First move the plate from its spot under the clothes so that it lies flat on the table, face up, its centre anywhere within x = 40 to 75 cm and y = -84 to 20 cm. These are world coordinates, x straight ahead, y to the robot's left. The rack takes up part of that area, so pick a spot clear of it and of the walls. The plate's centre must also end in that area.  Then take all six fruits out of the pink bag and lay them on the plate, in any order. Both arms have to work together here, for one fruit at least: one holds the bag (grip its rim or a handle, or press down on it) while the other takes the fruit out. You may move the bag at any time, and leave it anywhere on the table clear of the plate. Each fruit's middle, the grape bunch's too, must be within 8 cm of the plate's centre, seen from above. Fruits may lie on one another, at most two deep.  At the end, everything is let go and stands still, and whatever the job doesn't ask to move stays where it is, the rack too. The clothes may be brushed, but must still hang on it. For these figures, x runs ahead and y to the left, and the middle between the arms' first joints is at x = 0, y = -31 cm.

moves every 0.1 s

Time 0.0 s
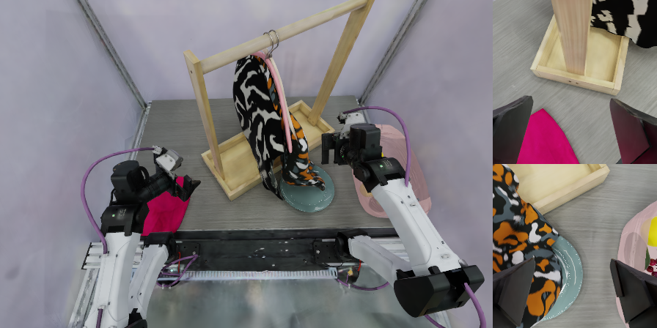C560 R571660356503559581599490504086 L449655333560534572574510434086

R507502499498501501500
R513505497497501501500
R531511493492503503485
R543516490489503504485
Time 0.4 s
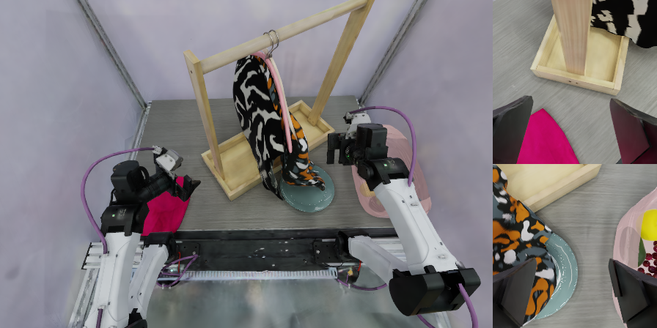C560 R578662355506562578600492498078 L449655333560534572574510434086

R555523486484503505476
R557525484482501507486
R546529486484498507482
R536531489487496507491
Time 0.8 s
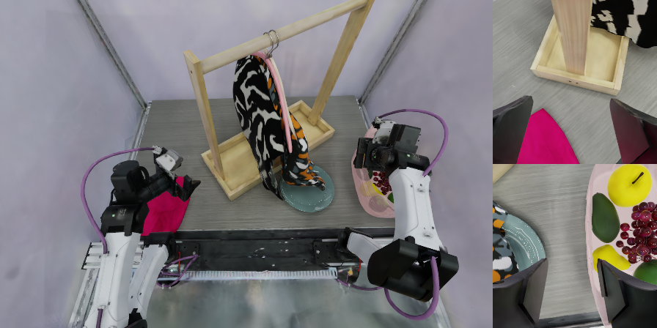C560 R600672349511576564599497487054 L449655333560534572574510434086

R519533494493493504494
R508535498497492503500
R501534500500493501500
R500529504502494500500
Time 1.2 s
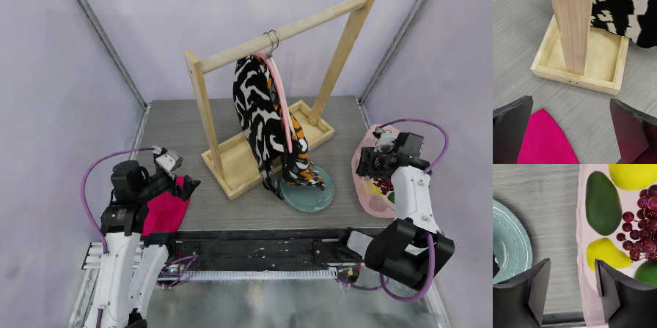C560 R603683346505581559600501490051 L449655333560534572574510434086

R501518507504496500500
R502511508504497499500
R502505508504498499500
R500502506503498500500
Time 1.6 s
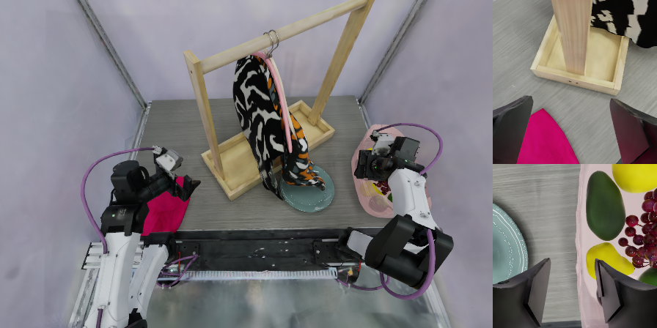C560 R604687347505580560600500492051 L449655333560534572574510434086

R500501505502498500500
R499502503
R498502503501498501460
R498502503501498501460
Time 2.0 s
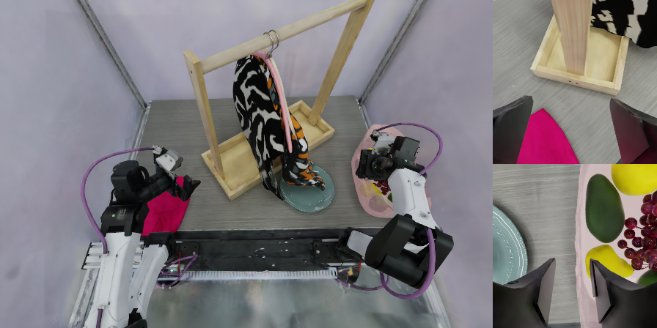C560 R604686347505579561600500492027 L449655333560534572574510434086

R499502502501498501461
R499502501501498500487
R498502500500499501495
R497502499
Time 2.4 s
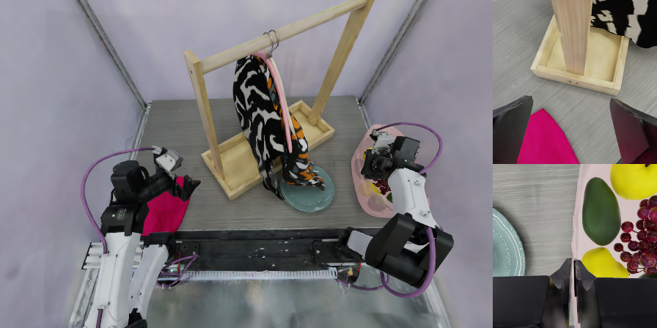C560 R604686348505578562600499494004 L449655333560534572574510434086

R497502498
R497502498
R497502498
R497502498
R497502498
R497502498
R497502499
R497502498
R497501498
R497501499
R496501495
R495501491500499501498
R492501481500498501498
R489500472499497501498
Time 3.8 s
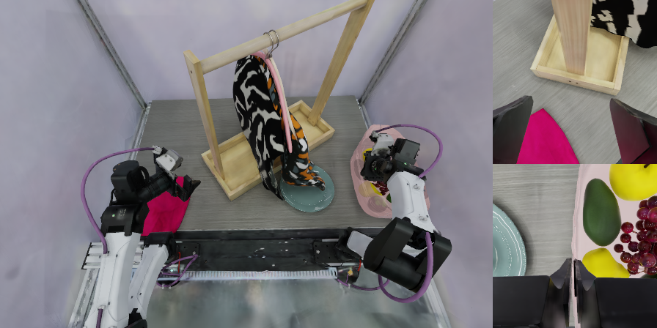C560 R603686347504577563600499495004 L449655333560534572574510434086

R487500464498497501498
R487500460497497501498
R488501462496497501498
R489501466496497500498
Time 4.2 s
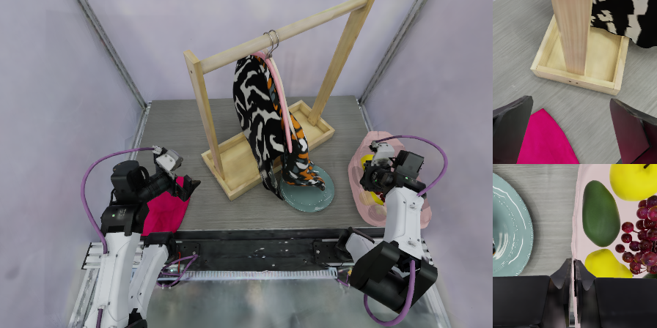C560 R600686337501576565600499499003 L449655333560534572574510434086

R492501474495498500498
R494502479495498500498
R497502485495499500498
R498503489496500499498
